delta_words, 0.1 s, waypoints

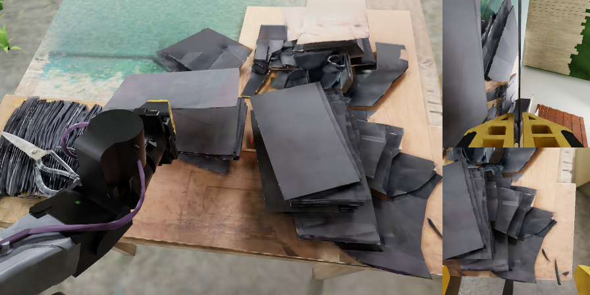R 285 251 181, 3 88 47, 100 2 -9, 93. L -118 403 293, 14 33 93, -7 -94 34, 2. Camera 568, -4 88 47, 100 5 0

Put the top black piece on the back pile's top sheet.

R right 0 L right 12 up 4 away 38 tipnear 5 cw 3 tipleft 2 close 2
